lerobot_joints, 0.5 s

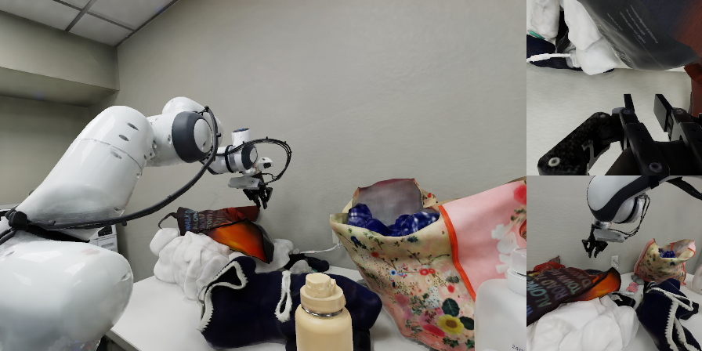R joints 20 38 -2 -69 -2 133 12, 804 266 287, 43 11 -90, -13 99 6, 29. Camera -74 -425 437, 79 61 -2, 61 -79 -6
{"j1.pos": 20.5, "j2.pos": 37.6, "j3.pos": -2.4, "j4.pos": -69.0, "j5.pos": -1.8, "j6.pos": 133.1, "j7.pos": 11.8, "grip.pos": 32}

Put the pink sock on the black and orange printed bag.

{"j1.pos": 13.6, "j2.pos": 31.0, "j3.pos": -8.7, "j4.pos": -74.3, "j5.pos": 3.5, "j6.pos": 120.1, "j7.pos": 25.9, "grip.pos": 39}
